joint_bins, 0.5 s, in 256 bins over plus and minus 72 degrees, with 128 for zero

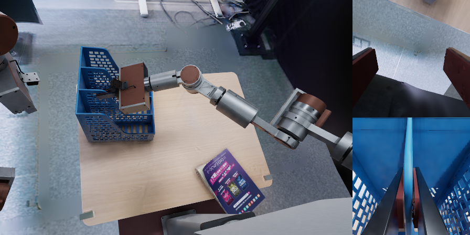R joints 149 -114 -136 -21 93 45 -78, 505 283 249, 10 90 -43, 99 -11 -1, 4. L joints -122 -65 114 -112 -43 127 31, 469 468 325, 0 0 -100, -94 -33 0, 61. Camera 134 250 923, 35 -27 -90, -21 -96 20

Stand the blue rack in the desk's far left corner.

130 128 117 129 140 125 127 105 128 128 128 128 128 128 128 182
